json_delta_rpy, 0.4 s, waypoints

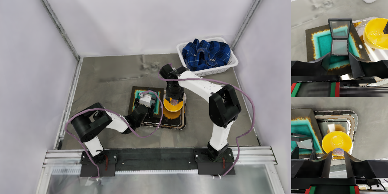R 294 -118 94, 20 -10 -98, -18 -98 6, 43. L 288 41 37, 85 -33 -41, -37 -93 -1, 67. Camera -167 7 938, 50 4 -86, -1 -100 -5

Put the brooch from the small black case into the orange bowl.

{"right": {"position": {"x": 6.6, "y": -0.5, "z": 9.3}, "rotation": {"roll": 2.2, "pitch": -4.0, "yaw": 1.2}, "grip": 0.37}, "left": {"position": {"x": 0.0, "y": -0.1, "z": 0.0}, "grip": 0.65}}
